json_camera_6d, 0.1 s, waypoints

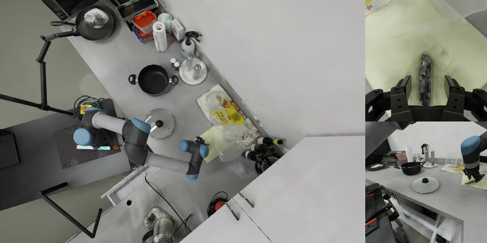R 155 186 1423, 53 10 84, -4 99 -9, 45. Camera 1473, 1 -10 -100
{"arm": {"position": [0.155, 0.186, 1.423], "rotation": [0.847, -0.011, -0.532, -0.044, 0.995, -0.091], "gripper": 0.045}}

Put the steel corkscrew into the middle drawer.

{"arm": {"position": [0.160, 0.185, 1.436], "rotation": [0.846, -0.024, -0.532, -0.033, 0.995, -0.097], "gripper": 0.041}}
